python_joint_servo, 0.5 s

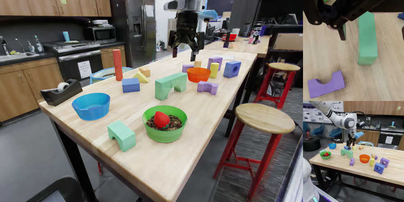R joints -10 -3 2 -128 3 127 -99, 514 -67 134, 1 3 -100, 100 -3 0, 89. Camera 156 430 276, 65 -58 -48, -67 -74 -2
arm.servo_j([-0.181, -0.052, 0.037, -2.241, 0.056, 2.213, -1.720])
arm.gripper.move(0.089)

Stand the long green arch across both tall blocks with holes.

arm.servo_j([-0.136, -0.054, 0.090, -2.269, 0.017, 2.241, -1.604])
